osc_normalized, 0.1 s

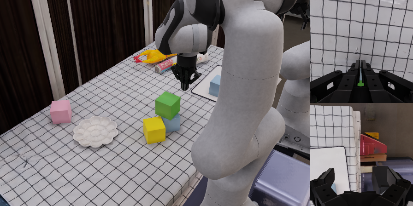R 170 -546 307, 0 0 -100, -100 -2 0, 85. L 377 -75 148, 0 -1 -100, -99 -10 0, 4. Camera -173 759 840, 51 -60 -62, -76 -65 0

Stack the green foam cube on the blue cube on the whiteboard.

[0.000, 0.000, 0.000, 0.000, 0.000, 0.000, -1.00, 0.001, 0.075, 0.030, 0.000, -0.001, 0.005, -0.07]
